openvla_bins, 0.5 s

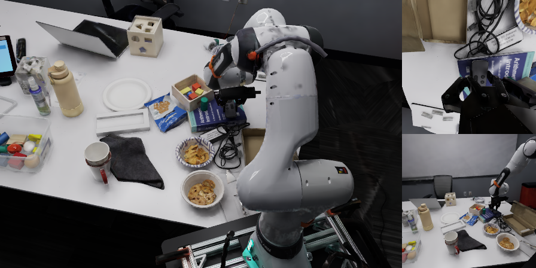R 121 -104 1528, 1 65 76, -100 7 -5, 46. Camera 1159, 1 -66 -76

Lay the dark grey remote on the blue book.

128 128 128 128 128 128 18
